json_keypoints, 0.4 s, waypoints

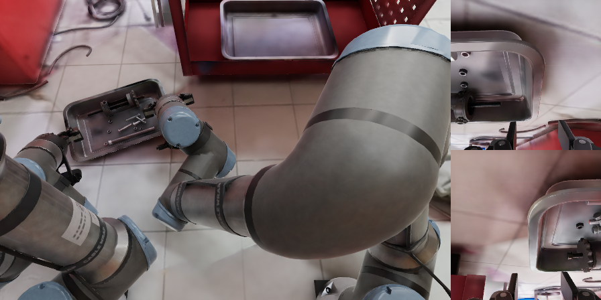R 547 171 98, 70 29 -66, -38 92 0, 47. L 430 448 97, 70 29 -66, -39 92 0, 46. Camera 57 -6 767, 44 0 -90, 1 -100 1
{"right": {"points": [463.1, 135.8, 177.3, 559.3, 140.0, 98.3, 533.8, 201.5, 98.6]}, "left": {"points": [346.0, 413.0, 176.3, 416.9, 478.1, 97.4, 442.2, 417.5, 97.5]}}

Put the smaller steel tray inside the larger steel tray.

{"right": {"points": [464.2, 132.0, 112.4, 558.7, 142.2, 34.0, 536.5, 194.0, 34.1]}, "left": {"points": [342.8, 410.5, 113.6, 414.5, 472.0, 34.3, 437.1, 419.8, 34.7]}}
